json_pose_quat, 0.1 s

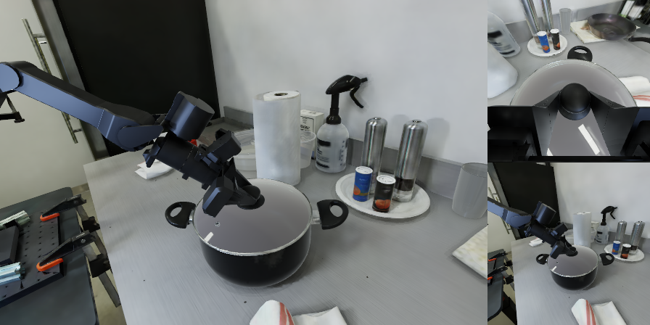R 504 -340 151, 63 -43 -65, -56 -83 0, 41. Camera 264 -677 424, 51 74 -44, 79 -61 -10
{"arm": {"position": [0.504, -0.340, 0.151], "rotation": [0.123, 0.868, -0.265, 0.402], "gripper": 0.041}}

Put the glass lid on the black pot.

{"arm": {"position": [0.504, -0.340, 0.148], "rotation": [0.122, 0.868, -0.266, 0.402], "gripper": 0.000}}
